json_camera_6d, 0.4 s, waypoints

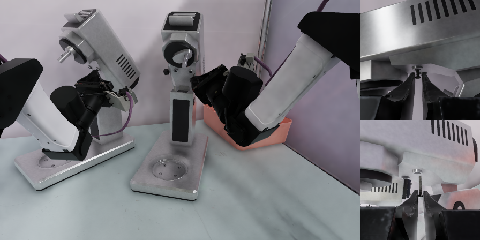R 45 -115 653, -22 -64 74, 60 51 62, 7. L -242 -134 667, 22 -78 58, 15 62 77, 7. Camera 399, 2 -92 -38
{"right": {"position": [0.045, -0.115, 0.653], "rotation": [0.772, -0.576, -0.270, 0.597, 0.509, 0.621], "gripper": 0.007}, "left": {"position": [-0.242, -0.134, 0.667], "rotation": [0.964, 0.081, -0.254, 0.151, 0.619, 0.771], "gripper": 0.007}}

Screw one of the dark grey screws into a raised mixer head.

{"right": {"position": [0.043, -0.112, 0.656], "rotation": [0.768, -0.586, -0.260, 0.596, 0.504, 0.625], "gripper": 0.000}, "left": {"position": [-0.244, -0.129, 0.666], "rotation": [0.964, 0.072, -0.255, 0.159, 0.611, 0.776], "gripper": 0.000}}
